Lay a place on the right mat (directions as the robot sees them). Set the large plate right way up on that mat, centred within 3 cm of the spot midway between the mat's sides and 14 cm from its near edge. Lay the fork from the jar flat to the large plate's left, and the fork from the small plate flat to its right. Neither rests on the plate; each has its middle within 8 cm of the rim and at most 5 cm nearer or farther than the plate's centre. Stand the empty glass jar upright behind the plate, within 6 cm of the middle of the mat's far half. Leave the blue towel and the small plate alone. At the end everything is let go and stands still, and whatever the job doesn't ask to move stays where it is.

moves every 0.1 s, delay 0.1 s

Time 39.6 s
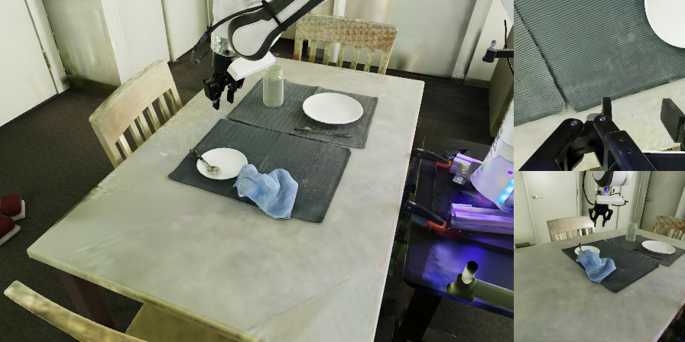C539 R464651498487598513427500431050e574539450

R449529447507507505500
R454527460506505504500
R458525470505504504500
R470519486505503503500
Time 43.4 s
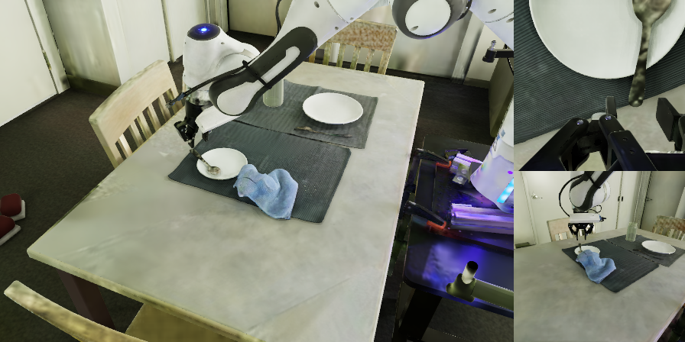C539 R451669483487597521422503437042e564556442

R479528507500499504500
R479522506500499504500
R480515504500499504500
R482511503499499504500
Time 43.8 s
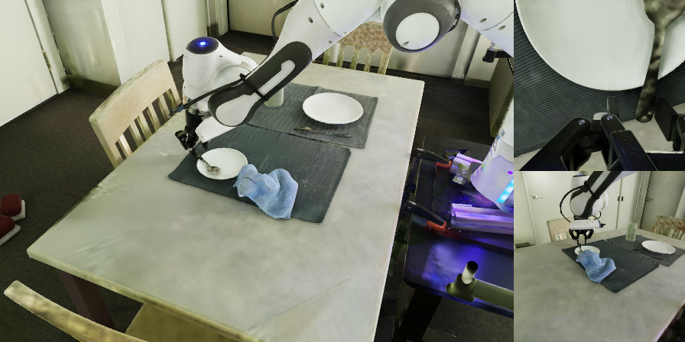C539 R450675484487597522423504437040e563561443

R484508502499499504500
R486507501499499503500
R487506501499499503500
R487507501500499503500
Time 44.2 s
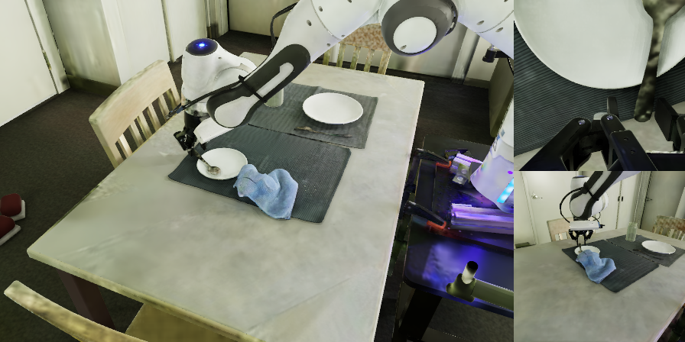C539 R448676484486597521423503437040e562563443

R489506501500499503460
R491505501500499502460
R494502500500500502463
R496500500499500501473
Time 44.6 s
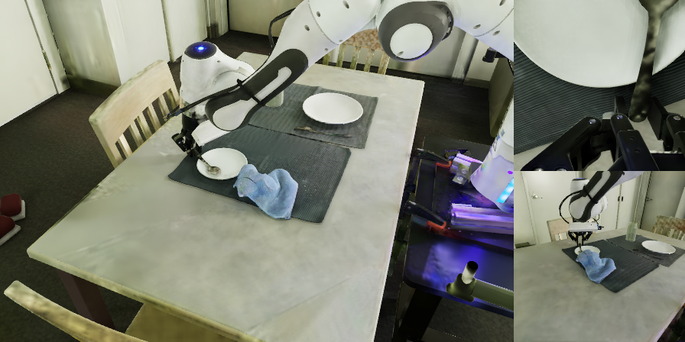C539 R446678485484596522423502436021e562566444

R499498499499500501484
R500498499499500500485
R502499499499500500485
R502499499500500500485
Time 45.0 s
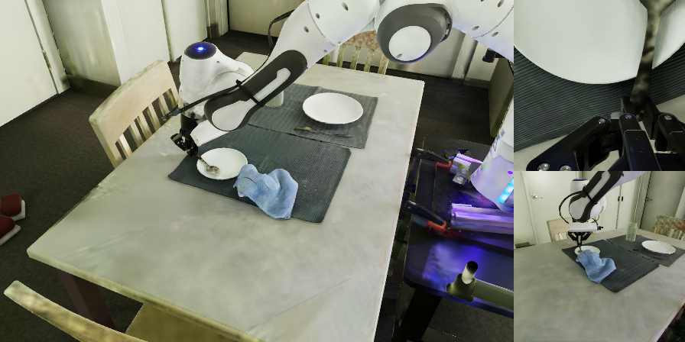C539 R445678485483596521423501436015e561567444

R502499499
R502499499
R502499499
R503499499
R502499499
R503499499
R503490499
R503480499
R510468504500504499490
R518461508500508499490
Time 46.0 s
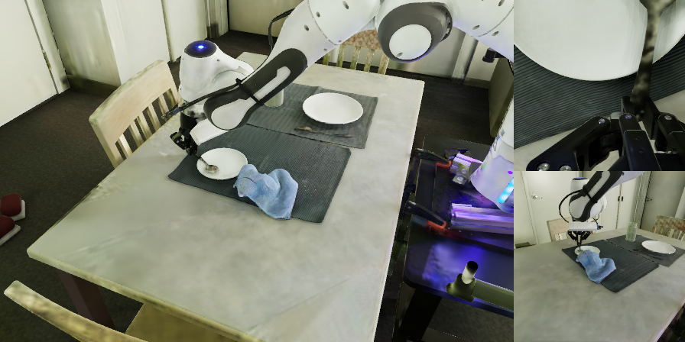C539 R444676485482596521423500436014e562565444

R542460522500518498490
R563462533500527497490
R581468541500536497490
R591472543499542498490
